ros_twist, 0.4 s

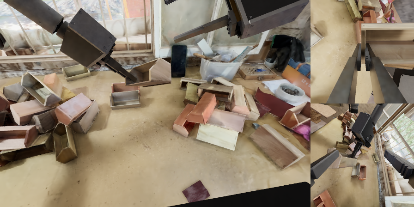R 459 -95 373, 22 89 -41, 81 7 58, 82. L 500 9 218, -4 -70 -72, -68 -51 53, 6. Base. Head -9 43. Camera 143 -7 446, 73 -10 -68, -15 -99 -1

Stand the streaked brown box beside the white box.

right_twist: {linear: {x: 0.000, y: 0.000, z: 0.000}, angular: {x: 0.00, y: 0.00, z: 0.00}}
right_gripper: {position: 0.082}
left_twist: {linear: {x: 0.008, y: -0.018, z: -0.087}, angular: {x: 0.33, y: -0.71, z: -0.65}}
left_gripper: {position: 0.000}
cmd_vel: {linear: {x: 0.000, y: 0.000}, angular: {z: 0.000}}
head: {pan: 0.00, tilt: 0.00}
